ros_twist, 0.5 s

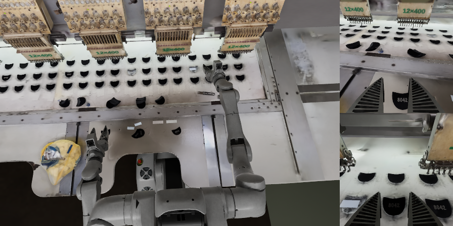R 788 -271 26, 82 5 -58, 5 -100 -1, 61. L 396 392 53, 81 11 -57, 14 -99 1, 56. Camera 32 26 1214, 35 -2 -94, -6 -100 0

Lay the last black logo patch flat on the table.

right_twist: {linear: {x: 0.001, y: -0.001, z: -0.013}, angular: {x: 0.00, y: 0.00, z: 0.00}}
right_gripper: {position: 0.061}
left_twist: {linear: {x: 0.000, y: 0.000, z: 0.000}, angular: {x: 0.00, y: 0.00, z: 0.00}}
left_gripper: {position: 0.057}
